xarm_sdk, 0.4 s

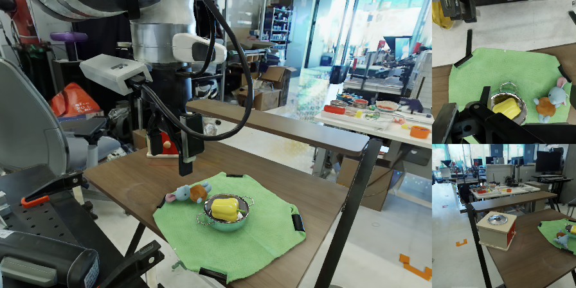R 453 -25 171, -1 0 -100, 4 100 0, 89. Camera 244 -343 379, 65 64 -41, 72 -70 3
arm.set_servo_cartesian([452.7, -25.0, 170.9, -179.8, -0.4, 177.6])
arm.set_gripper_position(850)

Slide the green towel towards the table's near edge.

arm.set_servo_cartesian([454.8, -24.5, 170.3, -179.9, -0.5, 177.6])
arm.set_gripper_position(849)
